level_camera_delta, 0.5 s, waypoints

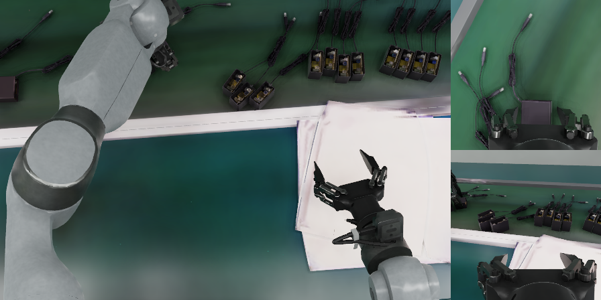R 211 1149 267, -21 57 80, 97 0 26, 89. L -132 1225 520, 5 96 27, 54 20 -82, 67. Camera 1252, 0 97 24, 100 0 0

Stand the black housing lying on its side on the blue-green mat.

L498505503500500501447
